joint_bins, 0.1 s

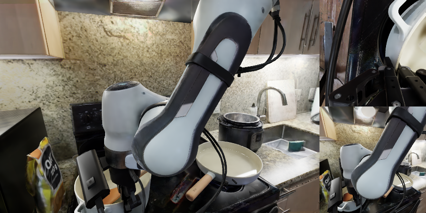R joints 30 12 15 -138 -19 155 148, 363 369 88, 11 2 -99, 99 8 11, 6. Camera 11 438 464, 86 -44 -26, -46 -89 -3

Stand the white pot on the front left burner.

128 128 128 128 129 128 127 122
